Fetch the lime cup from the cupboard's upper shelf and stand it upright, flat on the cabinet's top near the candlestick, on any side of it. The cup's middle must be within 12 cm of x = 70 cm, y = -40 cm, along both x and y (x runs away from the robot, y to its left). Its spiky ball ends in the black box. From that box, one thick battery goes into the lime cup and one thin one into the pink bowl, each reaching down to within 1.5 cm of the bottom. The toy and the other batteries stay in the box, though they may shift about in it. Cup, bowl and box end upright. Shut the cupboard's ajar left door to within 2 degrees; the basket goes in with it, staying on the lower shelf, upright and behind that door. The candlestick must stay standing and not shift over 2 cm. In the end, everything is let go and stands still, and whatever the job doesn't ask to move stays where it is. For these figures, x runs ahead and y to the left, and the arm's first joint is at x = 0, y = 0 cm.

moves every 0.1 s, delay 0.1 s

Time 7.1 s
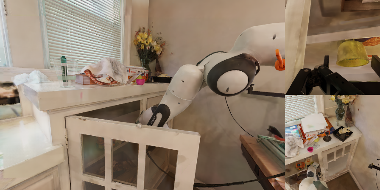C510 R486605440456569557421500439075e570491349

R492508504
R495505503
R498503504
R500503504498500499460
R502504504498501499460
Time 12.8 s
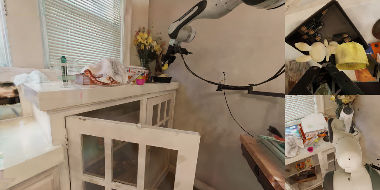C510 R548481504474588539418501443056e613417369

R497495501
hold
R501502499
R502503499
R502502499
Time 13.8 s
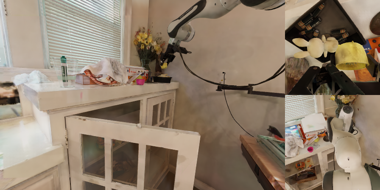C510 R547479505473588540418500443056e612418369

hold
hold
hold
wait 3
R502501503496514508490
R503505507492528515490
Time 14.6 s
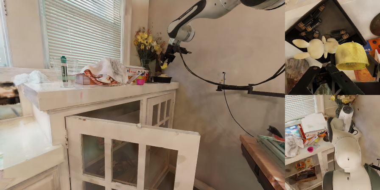C510 R547480504473588540417499444056e612418369

R505508511488539519490
R505511514487544521490
R503513516486546522490
R501514517486547522490
R500514518486547523490
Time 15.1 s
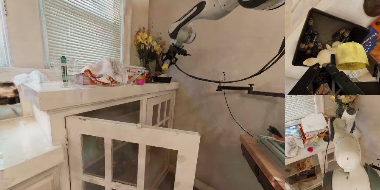C510 R550482507470587539405471491056e612418370

R499514519486547523490
R499514518486547522490
R498515518486547522490
R496516516487547522490
R495517515487546521490
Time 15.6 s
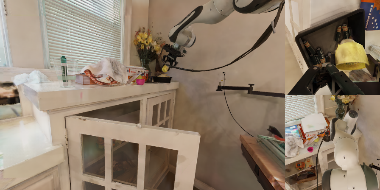C510 R552487510468586541430450551056e609421371

R494520512487545521490
R494522509486545521490
R494523507486544522490
R495524505485543522490
R495523503485540522490
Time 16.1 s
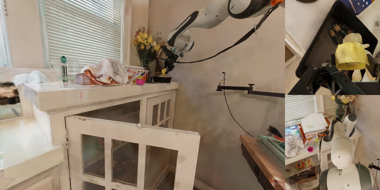C510 R551493513469585543484451586056e606424372

R496521502486538523490
R495517502488534523490
R495515501490531523490
R494512500492527524490
R493511499494524525490
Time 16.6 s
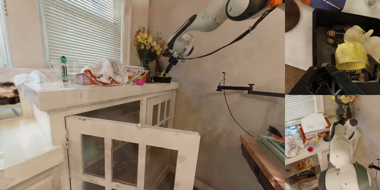C510 R551499513463582545536468588056e604426372

R492508498496521527490
R491505496498518528490
R492502495499516529490
R493498495500514529490
R494496495500509520490
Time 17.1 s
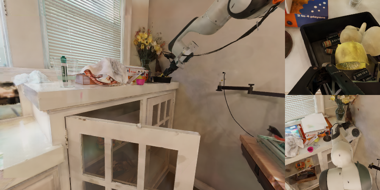C510 R550503514451568555566487574056e606425372

R495493496500504512490
R494492497500501506490
R492492497500500504490
R492494497499499503490
R493496498
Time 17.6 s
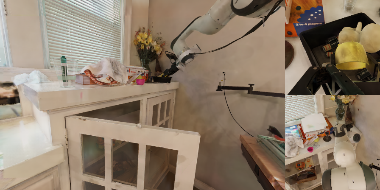C510 R550502514447562558572495570056e609423373

R495497499
R498498500
hold
hold
hold
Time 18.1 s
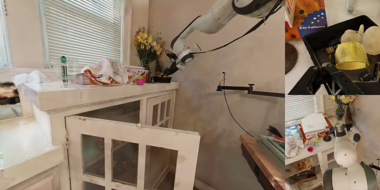C510 R549501513446561558572497570056e609423373

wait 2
R499496500499493489490
R499495499499492486490
R500489500497487476490
R499484500501481470490
R499479501504475464490
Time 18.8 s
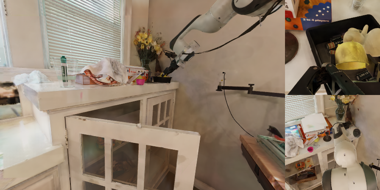C510 R550500512451570551561486578056e609422372

R499476503510469464490
R498475505514465465490
R497477504518461466490
R496478502520458467490
R492481494522456468490
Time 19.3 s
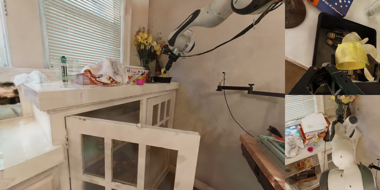C510 R550491512465582545511456589056e608421370

R489482486522455469490
R484485474524455471490
R481488464526454473490
R478492454526454474490
R479494449526453474490
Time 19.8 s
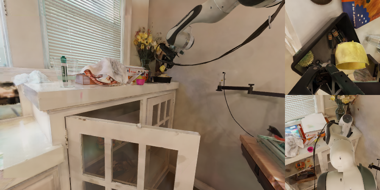C510 R546486506469580551446441560056e608417365

R478497446526453474490
R478499446526454474490
R474505447527454474490
R470510448527454474490
R462519450527454475490
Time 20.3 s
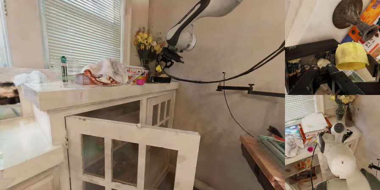C510 R534486488462574555410456497056e613409357

R458525453527455475490
R459532460525459477490
R461536467523464480490
R473540484517476486490
R484543498512486492490
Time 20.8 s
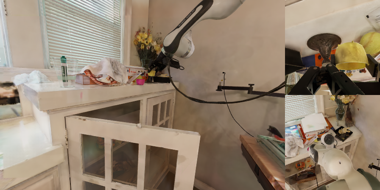C510 R518497468452571552420490441056e613408356

R494537508508494496490
R498529512506497498490
R499520512505499499490
R498514511504499500490
R497508510504499501490
